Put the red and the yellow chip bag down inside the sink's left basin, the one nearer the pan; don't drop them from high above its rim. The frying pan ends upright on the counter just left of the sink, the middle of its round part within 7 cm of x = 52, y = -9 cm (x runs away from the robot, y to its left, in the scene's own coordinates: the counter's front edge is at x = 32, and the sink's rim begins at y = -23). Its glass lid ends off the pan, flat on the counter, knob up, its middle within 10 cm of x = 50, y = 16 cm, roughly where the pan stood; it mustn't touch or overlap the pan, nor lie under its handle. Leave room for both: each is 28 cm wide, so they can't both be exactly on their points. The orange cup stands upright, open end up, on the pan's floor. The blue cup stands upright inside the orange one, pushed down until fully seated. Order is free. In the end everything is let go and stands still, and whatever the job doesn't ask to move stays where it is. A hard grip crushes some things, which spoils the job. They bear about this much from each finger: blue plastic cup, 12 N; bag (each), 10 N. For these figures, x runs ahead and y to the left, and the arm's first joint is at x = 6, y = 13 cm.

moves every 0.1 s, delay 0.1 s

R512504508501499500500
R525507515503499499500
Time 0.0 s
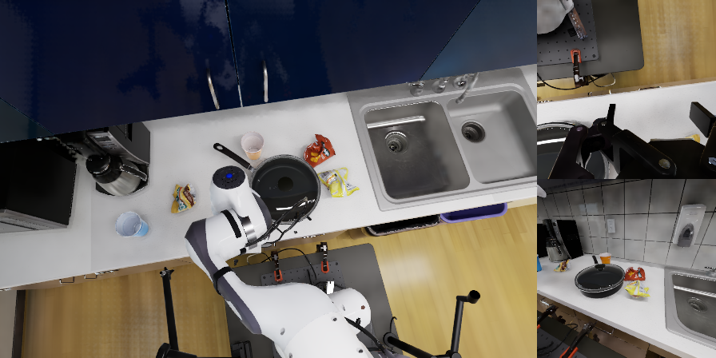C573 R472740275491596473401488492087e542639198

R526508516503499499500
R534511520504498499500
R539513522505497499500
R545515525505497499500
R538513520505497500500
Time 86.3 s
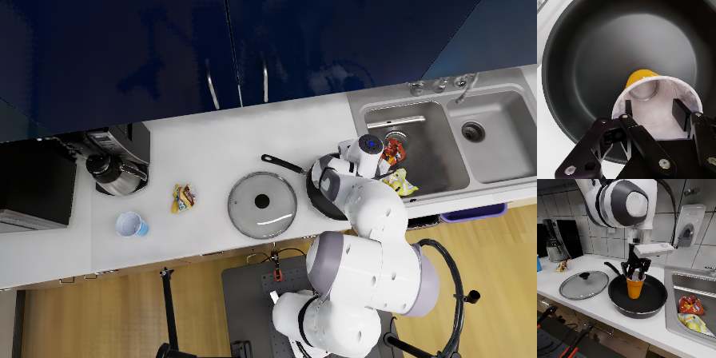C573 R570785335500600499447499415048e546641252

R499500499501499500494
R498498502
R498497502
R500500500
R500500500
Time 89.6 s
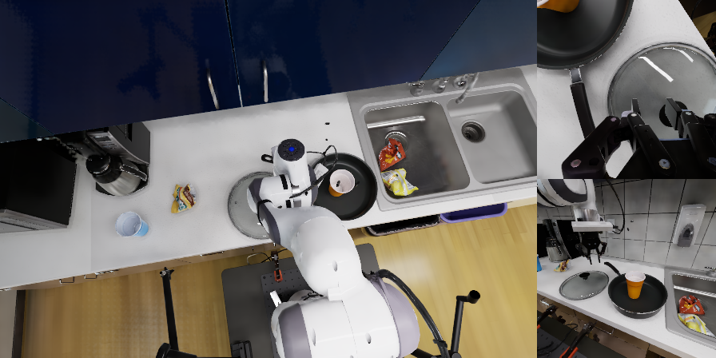C573 R515770325502600500449501414037e532636230

R465494487498503497500
R464494487498503497500
R458493487498503497500
R466493490498503497500
R464493491497503497500
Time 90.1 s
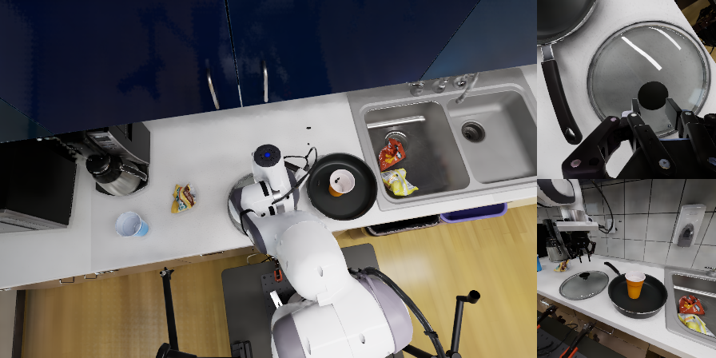C573 R499770320503600499450501414037e530636229

R462494491497503497500
R456495491497503497500
R463496493497503498500
R461497493497503497500
R460498494497503497500
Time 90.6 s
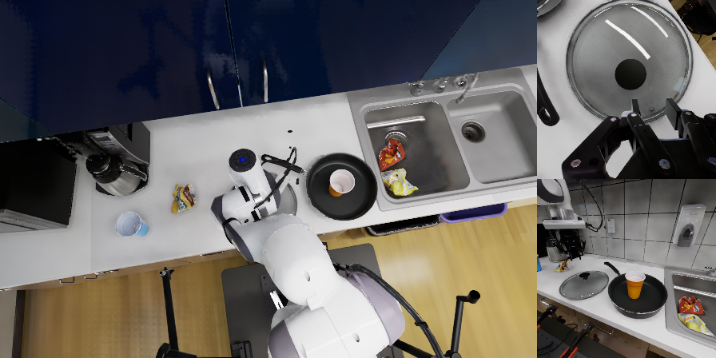C573 R486769317504600499449501414037e528636230

R455498493497503497500
R464498495497503497500
R463498495497503496500
R462498495498503496500
R456498495498502495500
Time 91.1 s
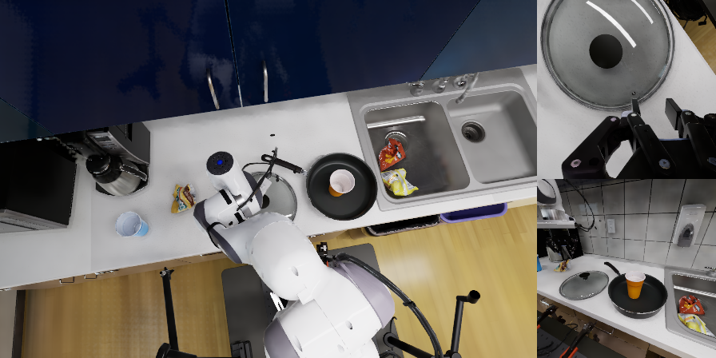C573 R471769313503600497448499414037e525637233

R465498497498502495500
R464498497498502495500
R463498497499502495500
R458498497499502495500
R466498498499502495500
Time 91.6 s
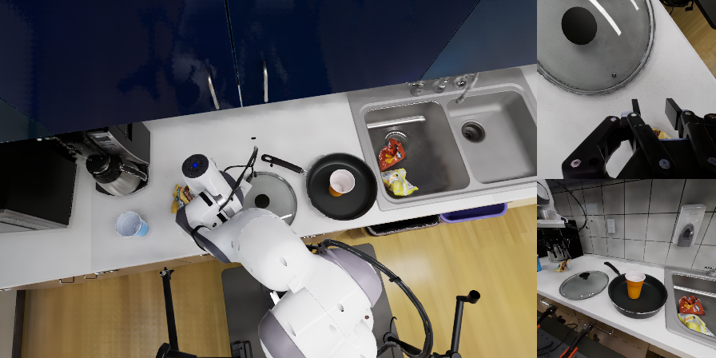C573 R458769310504600496448499414037e523638238

R464498498499502495500
R462499498499502495500
R457498497499502495500
R465499499499502495500
R464499499499502495500
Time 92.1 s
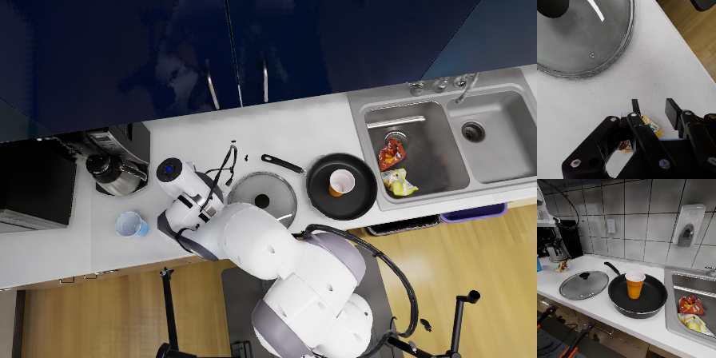C573 R442769306505600495449498414037e518641245

R462499499500502495500
R457498499500503495500
R465498500500503495500
R463498500500503495500
R462499501500503495500
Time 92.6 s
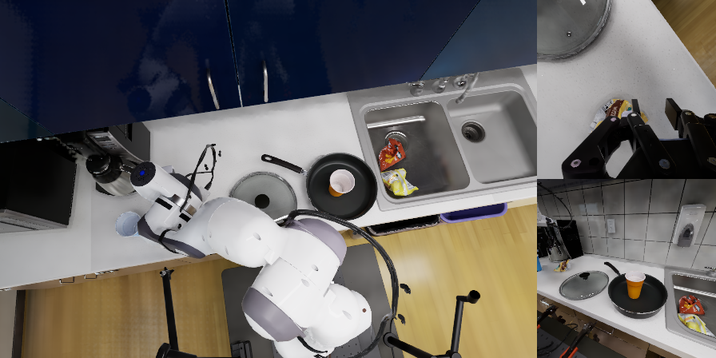C573 R429769303506600494449498414037e513644251

R457499500500502495500
R465499501500502496500
R464499501500503496500
R462500502501503495500
R458499502501503495500
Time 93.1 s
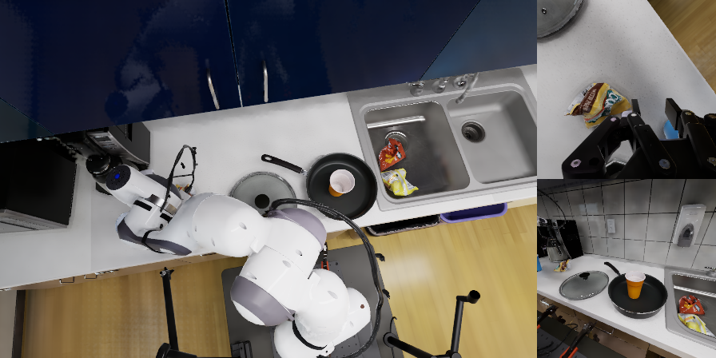C573 R414769299507599493449497414037e506650257

R466500504501503495500
R464502504501504495500
R463503506501504495500
R458504506501504495500
R467504507502504496500
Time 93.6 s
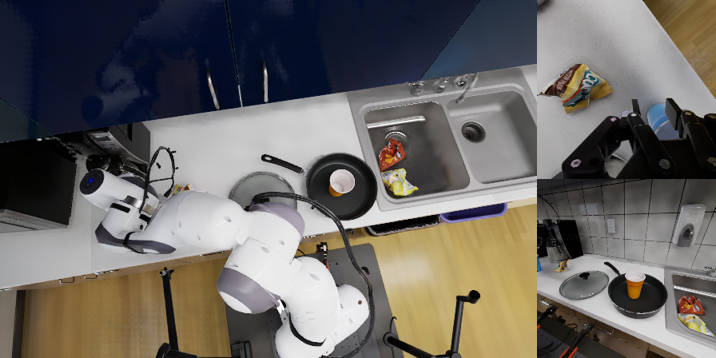C573 R399769295508599491450497414037e498657261

R467507508502504496500
R470508509502504496500
R471507510502504495500
R474507510503504495500
R479506511503504495500
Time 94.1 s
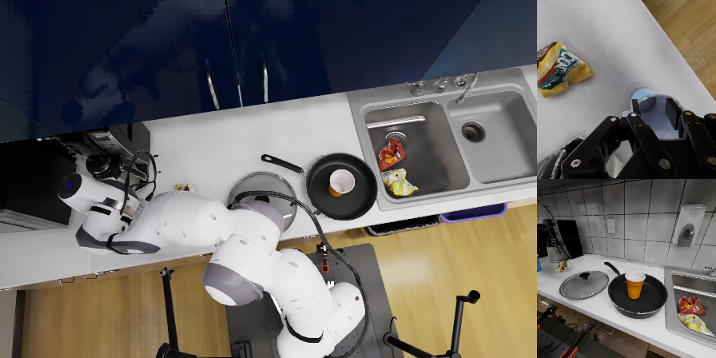C573 R386771293509599491450496413037e489664263

R484506512503504496500
R488505514503505496500
R492504515503505496500
R495503515503505496500
R496503514503504495500
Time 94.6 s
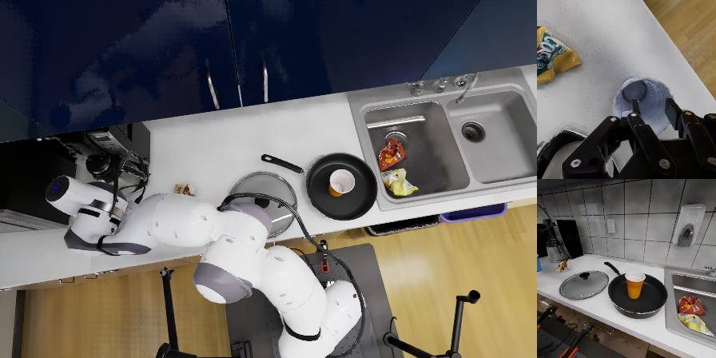C573 R379772291508599490450496413037e484670263

R497503514503504495500
R496504513504504495500
R499504514504505496500
R502503514504505496500
R505502515503505496500
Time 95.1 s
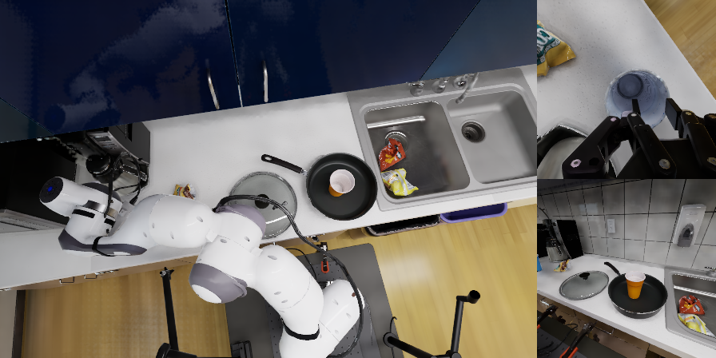C573 R376773291509599490451496413037e481673263

R507501516503505496500
R507501516503505495500
R508501515503505495500
R506501513503504496500
R503501508502502498500
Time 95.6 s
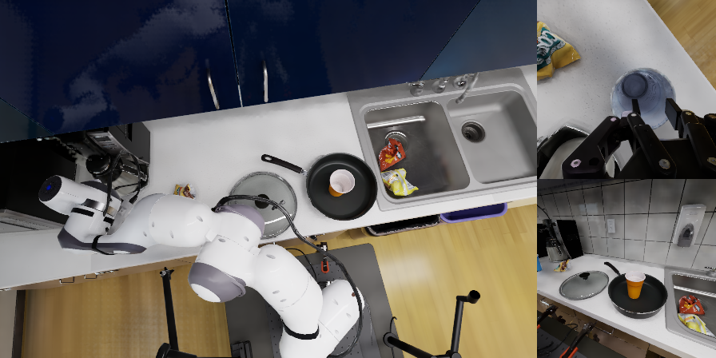C573 R377773294511599492448499415037e481675264

R501501504
hold
hold
hold
R500499498
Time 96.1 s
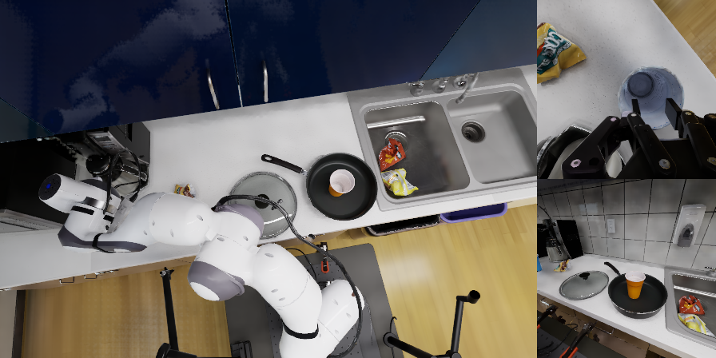C573 R377774295512599493447500415037e480676264

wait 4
R502506499
R502512498
R503516498
R502516498
R501516499
R500515500
R499514500
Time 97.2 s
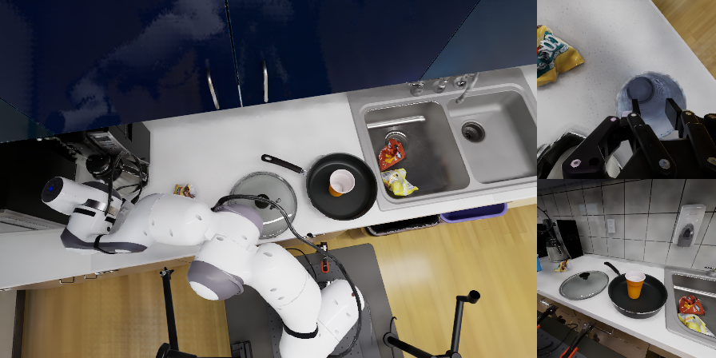C573 R378778294514599492447501415037e479677264

R499514500
R499514500
R498512501
R498510501
R498507501
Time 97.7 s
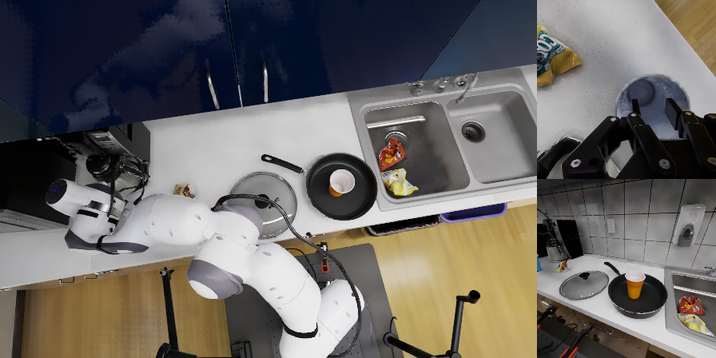C573 R379781293514599492447501415037e479677265

R498505501501501502516
R498505501501501502516
R498504501501501502513
R498504501
R500502500
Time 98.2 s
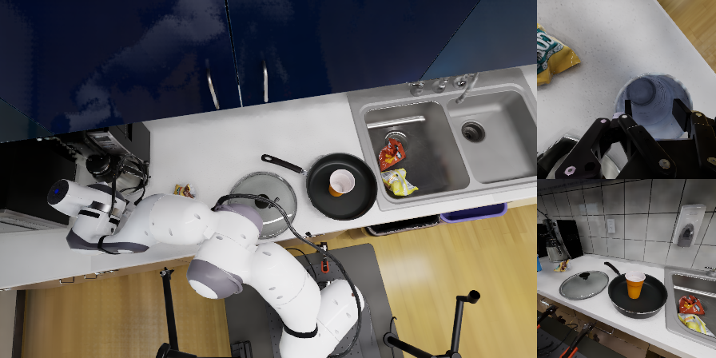C573 R378782294513599492447500415054e479678265

R500501500
hold
R501498500
R501498500
R501498500
R501498500
R501498500
R501498500
R501498499
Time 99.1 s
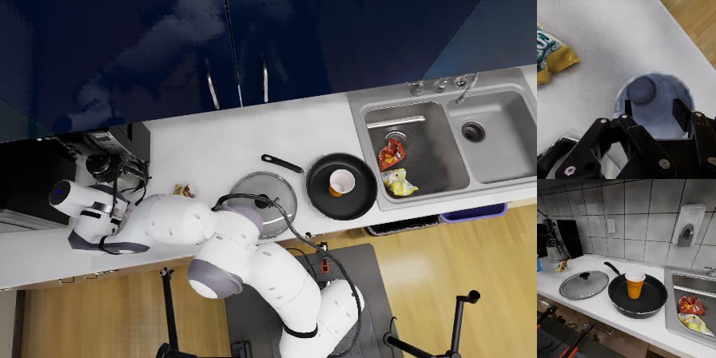C573 R378782294512599493447500415054e479678265

hold
hold
hold
hold
hold
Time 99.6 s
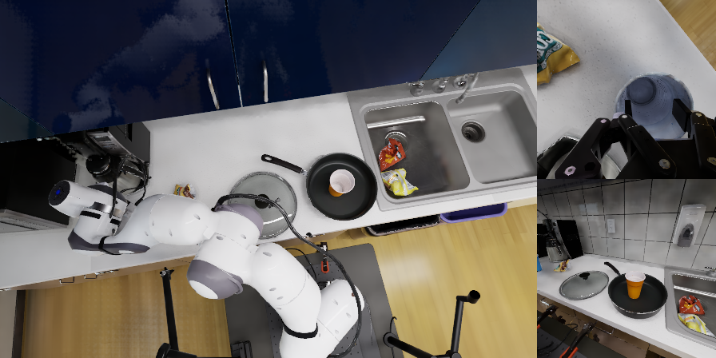C573 R378782294512599493447501415054e479677265

hold
R500503500
R500505500
R500508500
R499510500
R497511500
R496512500
R495513500
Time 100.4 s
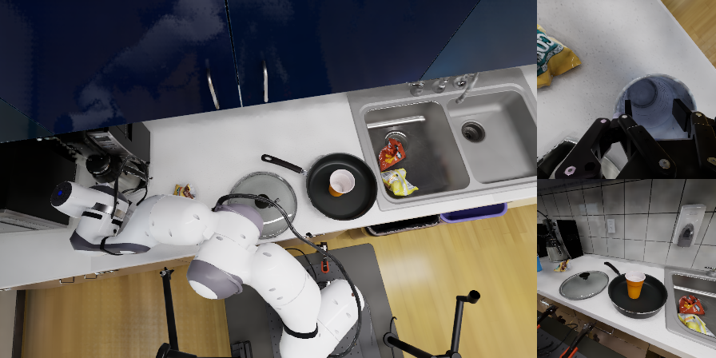C573 R379784294513599493447501415054e479677265

R495514499
R495513499
R495512499
R495497500
R495483500
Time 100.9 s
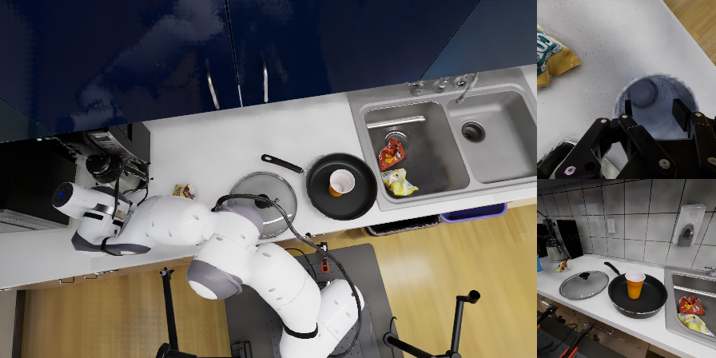C573 R379785294513599494447502415053e479677264

R495464500
R496446499
R498440497
R500441494
R501460494497499499500
R501477494497498499500
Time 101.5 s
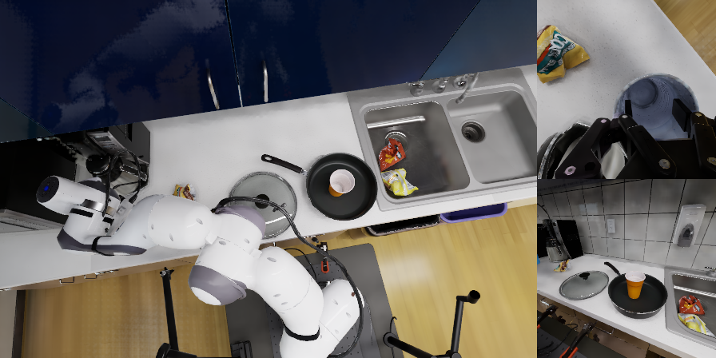C573 R378769295511599496446503416053e481672262

R501491494496498499500
R501497494496498499500
R501498495496498499500
R501498495496498499500
R499498496496498500500
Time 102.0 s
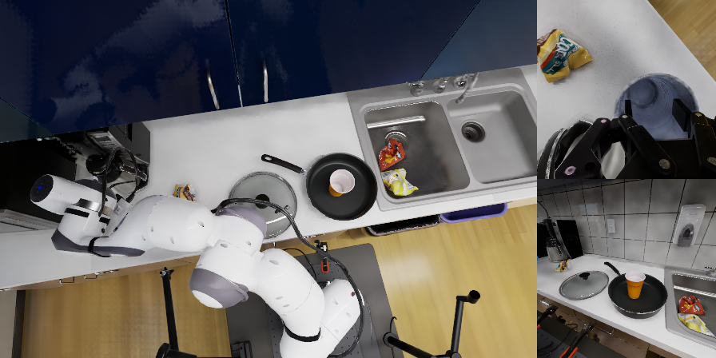C573 R378766295512599496446503416053e482671261

R498497497497499500500
R497498499
R498500501
R498502501
R499502502
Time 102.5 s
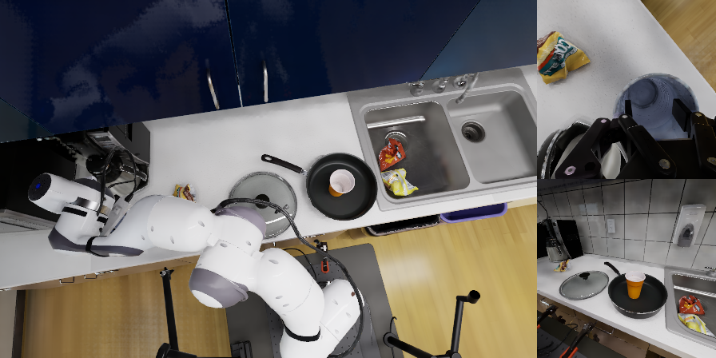C573 R378765293513599493447501415053e482671261

hold
hold
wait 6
R516497502501504500500
R531495504501508501500
R530495503501507501500
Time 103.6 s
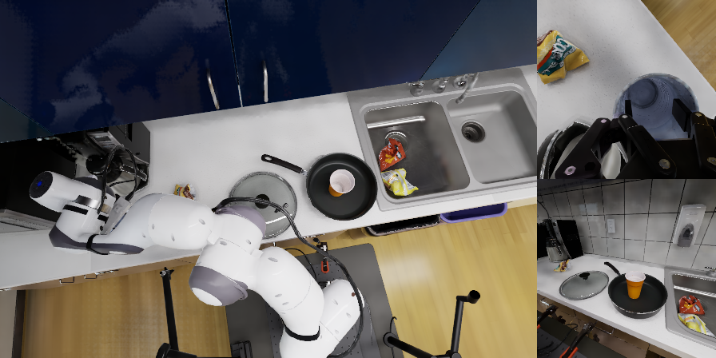C573 R379765294513599492446500416053e482671262

R539493503502510501500
R544492502502512502500
R550492501503514502500
R542493500503511502500
R545493500503512501500
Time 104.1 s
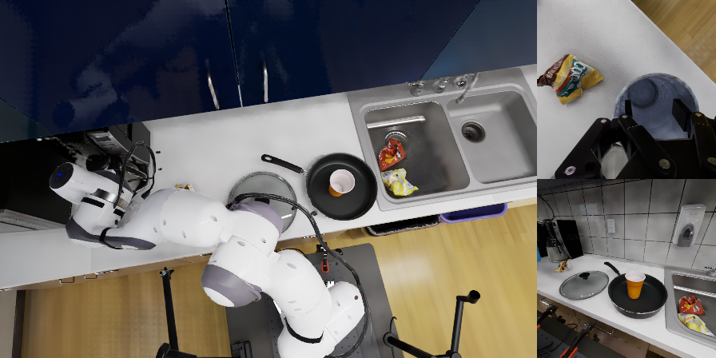C573 R392763297512599490437499422053e492661261

R546493499504513502500
R550493500504514502500
R542493500504512502500
R544492502504512502500
R546492502504513502500
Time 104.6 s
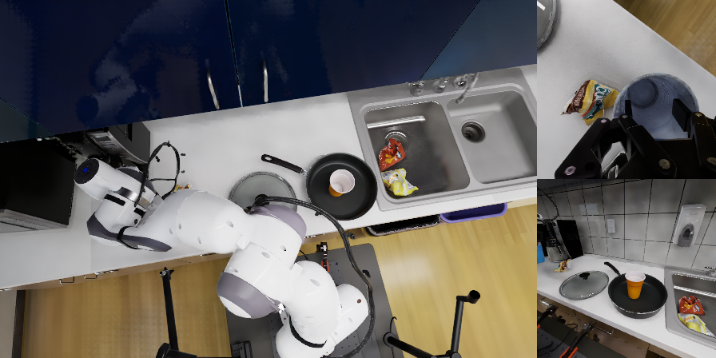C573 R405761298511599489429500430053e501653258

R550492503504515502500
R541493503504512502500
R543492504504513502500
R544491504504513503500
R548490505504515503500
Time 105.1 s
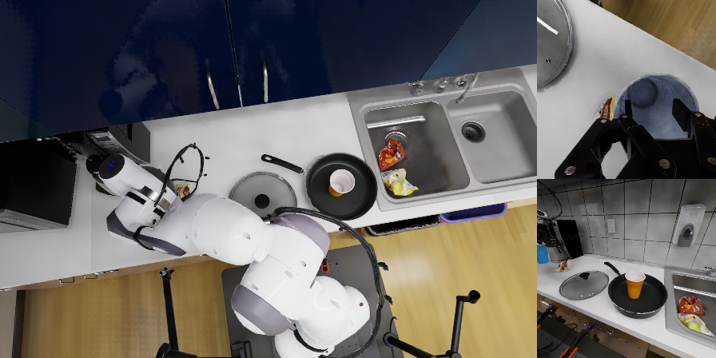C573 R421759300510599487420500440053e510645251

R539491505505512503500
R541491505505512502500
R543491504505512502500
R547491505504514502500
R538491505504512503500
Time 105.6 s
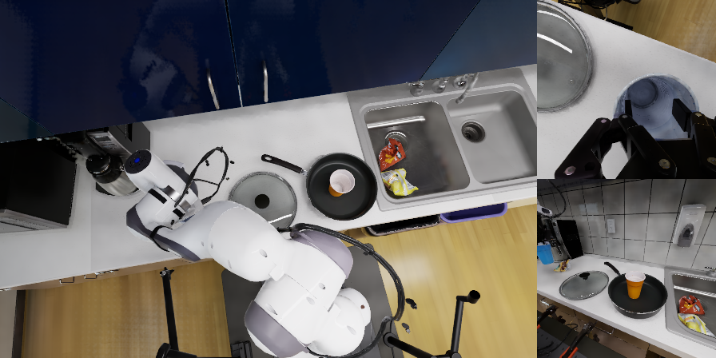C573 R436757302508599487412501452053e517641243

R540490506504512503500
R541490505505512503500
R546490506505513503500
R537491505505510503500
R539491505504510502500
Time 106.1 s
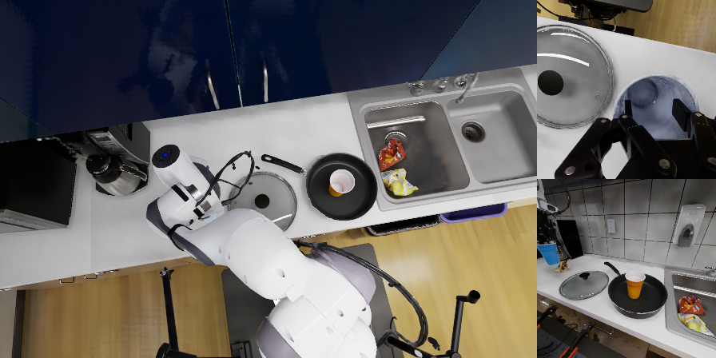C573 R451755304506599486406501465053e523637235

R541490506504511502500
R546490507504512503500
R537491506504510503500
R539490505503510502500
R540490504503510502500
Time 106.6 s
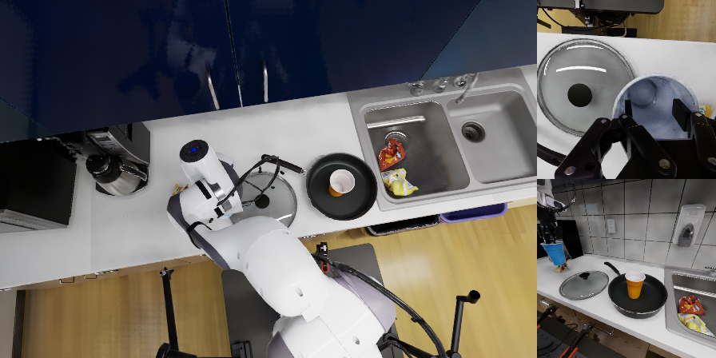C573 R465753306504599486403501478053e527636228

R545489505503512502500
R537490503503509502500
R539490502503510502500
R541489502502510502500
R546489503502512501500
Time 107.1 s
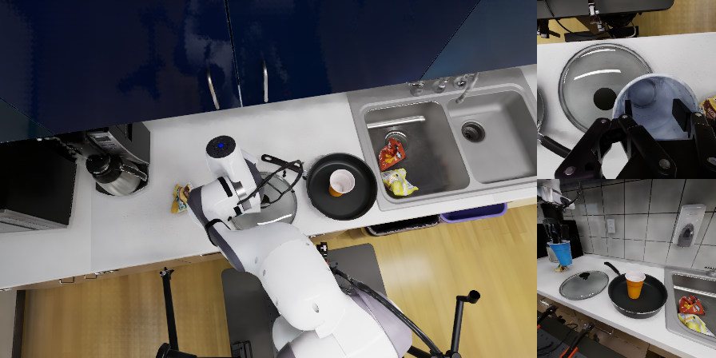C573 R479751309502599487400501490053e531635222

R538489502502509501500
R539490503502510501500
R540490503501510501500
R546490504501511501500
R538491504502509501500
